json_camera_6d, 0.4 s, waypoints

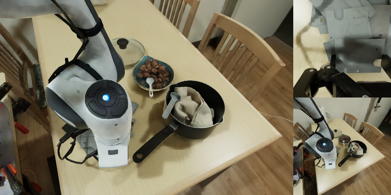R -101 161 597, -11 47 88, 61 -66 43, 75. Camera 586, 4 -61 -79
{"arm": {"position": [-0.101, 0.161, 0.597], "rotation": [-0.785, -0.583, 0.211, 0.610, -0.665, 0.432], "gripper": 0.075}}

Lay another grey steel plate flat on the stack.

{"arm": {"position": [-0.103, 0.152, 0.585], "rotation": [-0.798, -0.571, 0.194, 0.590, -0.675, 0.443], "gripper": 0.063}}
